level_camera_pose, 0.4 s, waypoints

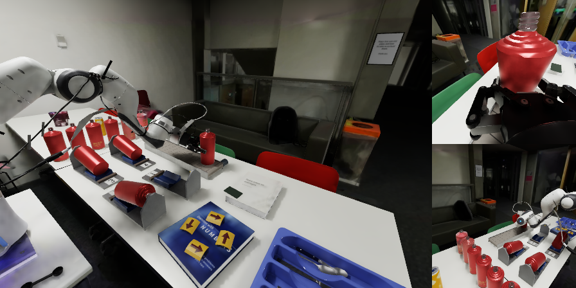R -34 448 915, 93 34 -15, -16 -1 -99, 87. Camera 570, 1 41 91, 100 -2 0
R492612479593534485484499401087

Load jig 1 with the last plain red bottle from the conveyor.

R491612479594533487486500401087
